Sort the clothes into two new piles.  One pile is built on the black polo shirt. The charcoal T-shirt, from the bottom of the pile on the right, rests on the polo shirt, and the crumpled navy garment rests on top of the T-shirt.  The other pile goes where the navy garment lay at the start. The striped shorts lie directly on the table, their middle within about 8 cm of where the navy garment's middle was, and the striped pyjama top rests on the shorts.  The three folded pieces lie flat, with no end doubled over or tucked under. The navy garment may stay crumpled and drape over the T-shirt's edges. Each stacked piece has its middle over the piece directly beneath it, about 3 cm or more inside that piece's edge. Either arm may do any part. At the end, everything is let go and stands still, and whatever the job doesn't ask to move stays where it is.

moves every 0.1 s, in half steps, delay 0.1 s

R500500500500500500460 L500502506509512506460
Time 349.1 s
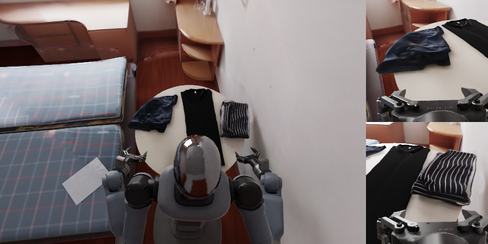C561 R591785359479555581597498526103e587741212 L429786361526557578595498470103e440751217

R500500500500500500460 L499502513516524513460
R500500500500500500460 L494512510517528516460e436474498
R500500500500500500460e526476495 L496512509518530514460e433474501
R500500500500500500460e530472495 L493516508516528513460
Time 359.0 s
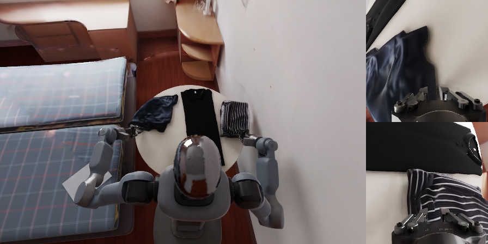C561 R590796397470570564510435576019e607768262 L425812409551571547481563425018e385749282

R503504503500502500486 L504492512503500499486
R502506501498502499493 L505492509503500499491
R503506499497502501493e513492499 L503492508503500499491
R503504499497500501493e512492496 L503492508503500499491
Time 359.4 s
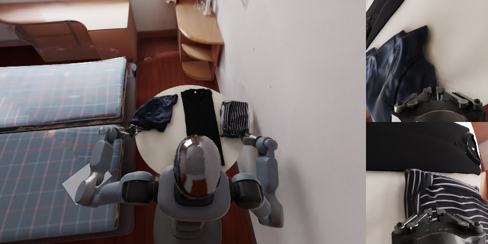C561 R590796398470570565510435575008e607768263 L425812410551572547481563425010e385749283

R503504497 L504492506
R503506499 L504494506
R503504499 L504494506
R501504498 L503494503
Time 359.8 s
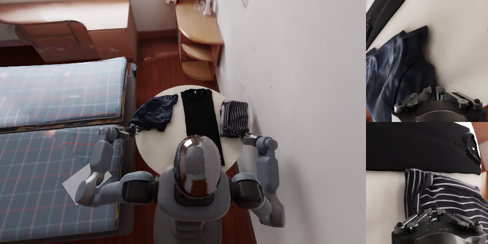C561 R590796398470570564510435576008e608767263 L426812410551572547481563425010e385749284

R501504498 L501496503
R501504498
R501504498
hold
R503460510516500498493 L501452507512500496491
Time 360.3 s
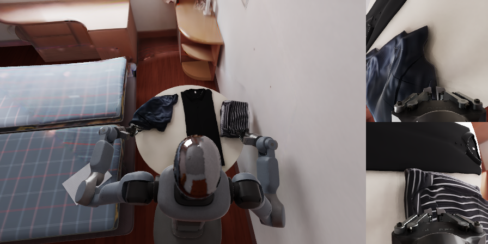C561 R590796398470570564510435576008e608767262 L426811411551571548481564425010e385749283

R504416521532500496493 L502404512522500494491
R502384529542500493493 L502382512528500494491
R500380528542500493493 L506382511528500494491
R493380529541498495493 L508384507526500493491
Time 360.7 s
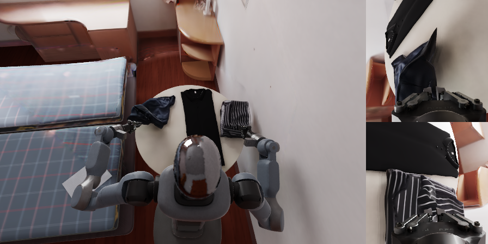C561 R591781402473557577508421561008e605768259 L426793413554561559485575436010e383746278

R489378534541498495493 L505382509528502494491
R477380540541500495493 L500382504527498496491
R467380545539500494493 L494382500527494496491e505496461
R451386547535498494493 L489382489530490495491e514504449
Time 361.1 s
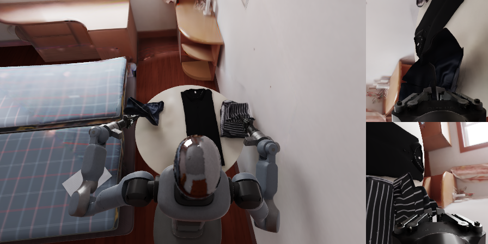C561 R589760409475536590505408538008e601770260 L425769415555546570489587452010e384745271

R443388551534498496493 L481386482529488497491
R438392553533496498493 L476390473529484498491
R437394555531496497493 L473386472530482499491
R444418553525496497493 L476404473525484497491
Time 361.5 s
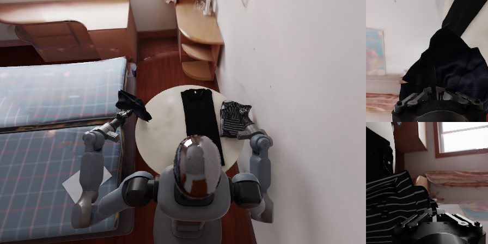C561 R579741420475517595501402518008e599774270 L420746411548529583495595470010e389748261

R448442548518496499493 L479420477520486497491
R453456548515496500493 L480430479518488499491
R468464532511496500493 L489452485513492501491
R467482534506496500493 L481454482511490500491
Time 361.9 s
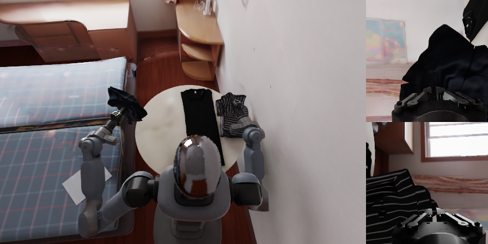C561 R570731429473507596499400507008e597776282 L416731407540516590499599483010e396753254

R459490544504494500493e482506551 L470448477511488500491e517504474
R447492552506492502493 L464438473513486499491e519504473
R466488536504496501493 L478458480509490499491
R466496536502494501493 L472468478506490500491
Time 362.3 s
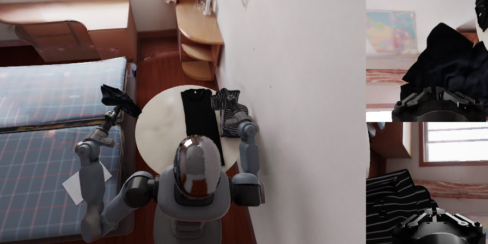C561 R562732438470506595499400506008e594777291 L410721402532509594500600490010e399755250

R461498545502494501493 L460462471506488500491
R451504554502492501493 L451456465506484500491
R466496536504494501493 L470470477504490501491
R469496535502494501493 L467476476502490501491
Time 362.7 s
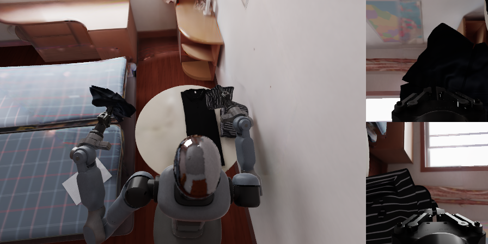C561 R554735446466506594499400506008e591777299 L402714397524505597501600495010e403756247

R459500544502492501493 L452476468500488500491
R449502553502492501493 L442470462500484500491
R468498537e505488536 L460480476500490500491
R468496537502494501493e509484538 L463482474500490500491
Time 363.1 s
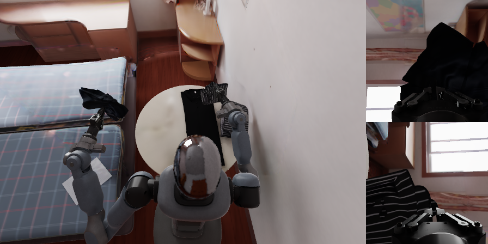C561 R546738455462507592499400507008e588776307 L393709391516505599501600495010e405756244

R463498545502492501493 L451478467500486500491
R449502553501490503493 L440472461500484500491
R464496535502494501493 L463482474500490500491
R468498537502496501493e502482538 L484494491
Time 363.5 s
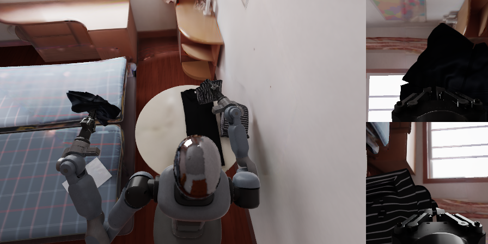C561 R538740463457508590498400508008e588773315 L384704385507504600502600495010e406756242

R461498545502494501493e501478546
R451504552500492500493
R469496535502494501493
R475512497499494502493
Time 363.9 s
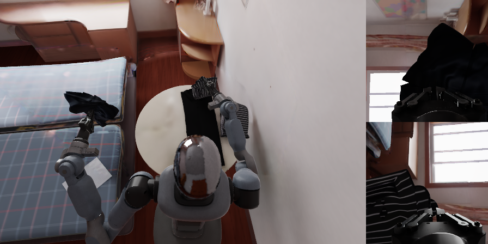C561 R531743472454509588498400509008e587770322 L383704384506504600502600496010e407756242

R479528466496494500493e522504478
R478526463496494500493e525504475
R492518456497498501493
R500512442497500501493
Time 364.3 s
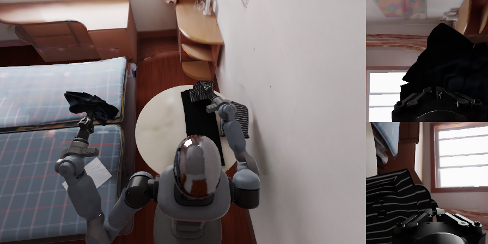C561 R527751467451513586497401513008e589770319 L383704384506504600502600495010e407756242

R504516431496500500493
R503498454
R502500458499498502493
R506512448497498501493
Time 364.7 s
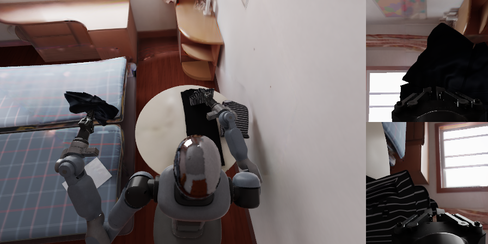C561 R528756456452517586497402517008e592773309 L383704384506504600502600495010e407756241

R507524438496500500493
R504506458
R500508461497498501493
R506520453493500501493
